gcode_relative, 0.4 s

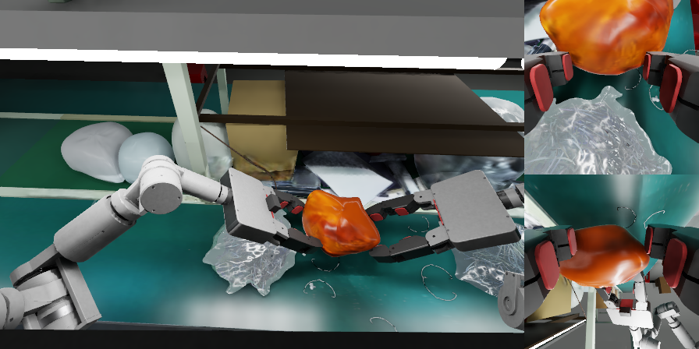R 512 -321 137, 12 71 -70, -98 18 2, 106. L 536 -129 134, 13 -74 -66, -98 -18 1, 106. Base. Head 0 46. Camera 137 1 774, 69 0 -72, 1 -100 0

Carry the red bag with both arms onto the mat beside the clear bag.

M100 (base) -4.1 19.2 0.0
